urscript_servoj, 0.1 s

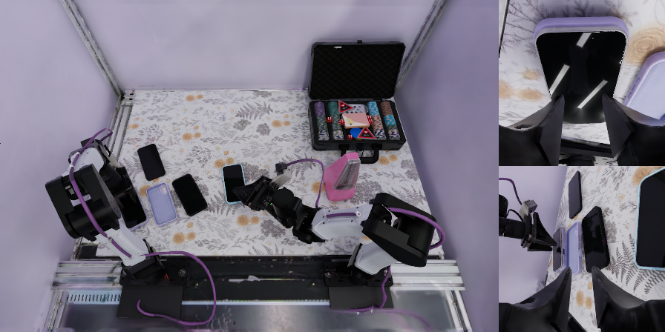R joints 60 86 27 47 18 64, 221 47 139, 72 66 -21, 21 -50 -84, 22. L joints 29 98 60 -51 0 -2, 226 430 40, 3 0 -100, 51 -86 1, 42. Camera -171 6 965, 50 1 -87, 1 -100 -1
servoj([1.0548, 1.5076, 0.4683, 0.8153, 0.3207, 1.1100]) # right
rq_move(190) # right
servoj([0.5055, 1.7045, 1.0505, -0.8969, 0.0077, -0.0323]) # left
rq_move(133) # left

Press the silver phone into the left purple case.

rq_move(189) # right
servoj([0.5082, 1.7363, 1.0016, -0.8382, 0.0110, -0.0290]) # left
rq_move(137) # left
